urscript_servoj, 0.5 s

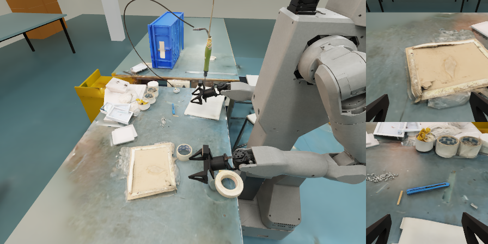R joints 29 -5 -7 122 -6 -28 2, 457 -293 125, 91 -4 -41, -3 -100 3, 81. L joints -34 3 8 -128 6 25 2, 424 288 157, 94 4 -35, 4 -100 -1, 90. Camera 412 736 819, 8 -74 -67, -99 -11 0
servoj([0.5007, -0.0949, -0.1186, 2.1349, -0.0992, -0.4919, 0.0313]) # right
rq_move(25) # right
servoj([-0.6015, 0.0573, 0.1444, -2.2399, 0.1088, 0.4321, 0.0314]) # left
rq_move(1) # left

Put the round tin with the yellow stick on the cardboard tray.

servoj([0.2227, -0.1105, -0.2878, 1.9331, -0.1690, -0.7882, -0.0312]) # right
servoj([-0.7155, -0.0337, 0.3594, -2.2877, 0.2448, 0.4042, -0.1020]) # left
rq_move(2) # left
